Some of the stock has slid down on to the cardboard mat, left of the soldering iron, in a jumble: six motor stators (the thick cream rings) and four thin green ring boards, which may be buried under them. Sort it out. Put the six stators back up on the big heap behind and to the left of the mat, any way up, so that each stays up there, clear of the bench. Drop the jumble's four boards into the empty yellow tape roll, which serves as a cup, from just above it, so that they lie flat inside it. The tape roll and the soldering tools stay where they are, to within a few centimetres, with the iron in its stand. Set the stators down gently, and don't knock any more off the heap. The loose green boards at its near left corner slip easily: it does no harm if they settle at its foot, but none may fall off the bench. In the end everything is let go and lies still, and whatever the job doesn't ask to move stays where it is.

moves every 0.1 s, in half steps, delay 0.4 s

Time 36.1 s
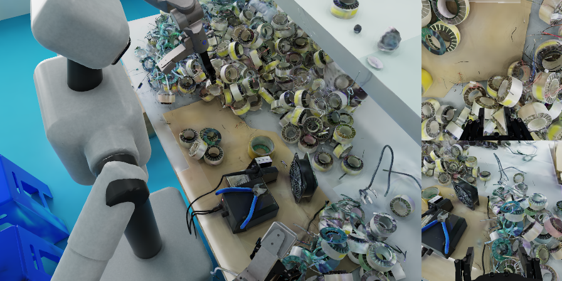C553 R539691315556558558572500430070e427684279 L498715472522598503458507591030e416632511

L454556438501524513500
L466550455501518511500
L479544475499512507500
L486538487498508505500
L492522498
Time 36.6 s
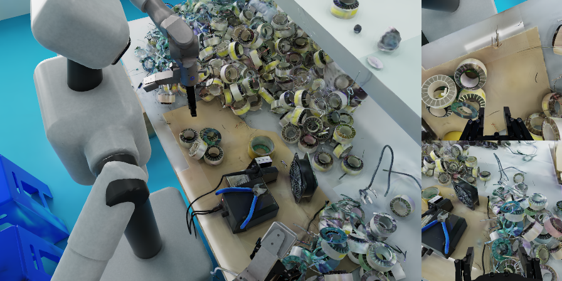C553 R539691315556558558572500430070e427684279 L483730449505600500492500600030e431633508

L495508498
hold
hold
L497508499
L497516499501500497500
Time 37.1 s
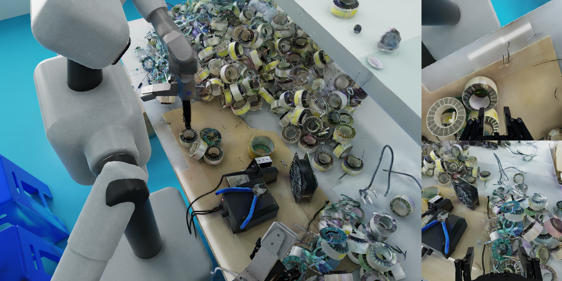C553 R539691315556558558572500430070e427684279 L480738445501600500500500600030e438636506

L496522500
L492514498
L495512498
L499516498
L499520498
L497520499
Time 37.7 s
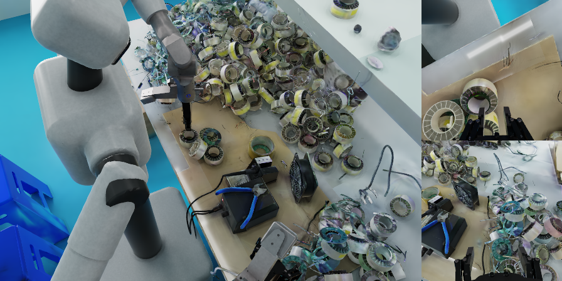C553 R539691315556558558572500430070e427684279 L480741445502600500500500600030e439638506

L498516501
L498518501
L500520500
L499520498
L499516498
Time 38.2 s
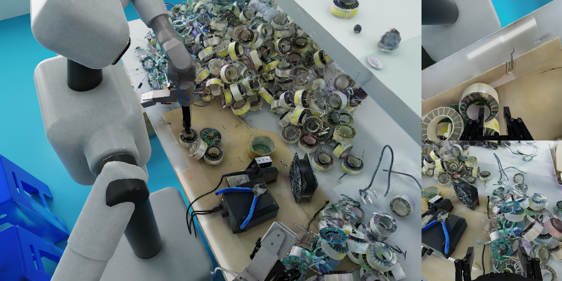C553 R539691315556558558572500430070e427684279 L479745445502600500500500600030e440640505

L500508500500500500470
L498504501500500500470
L500502500500500500481
L500500500500500500484
L498500501500500500484
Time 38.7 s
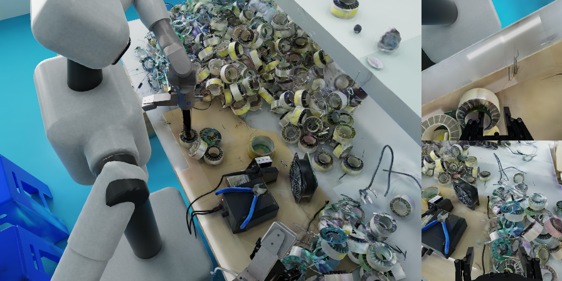C553 R539691315556558558572500430070e427684279 L480749444502600500500500600024e441642505

L498500501500500500484
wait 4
L500482500
L500464500
L504446500499498498490
L507438501500496496490
L510420506500492496490
L512404509500488496490
